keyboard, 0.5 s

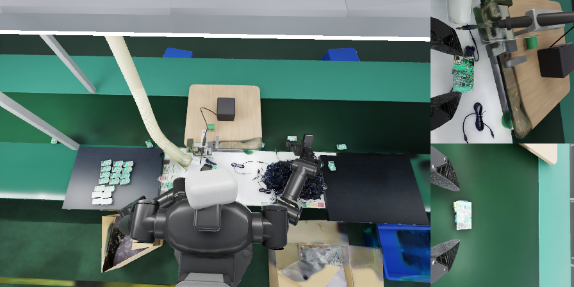R 498 1349 582, 3 66 75, 100 0 -4, 76. L -32 1275 370, 25 68 69, 94 0 -34, 56. Camera 1407, -1 92 39, 100 1 0

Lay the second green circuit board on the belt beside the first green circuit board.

L> d28 r24 w4 i3 e18 j8 x12
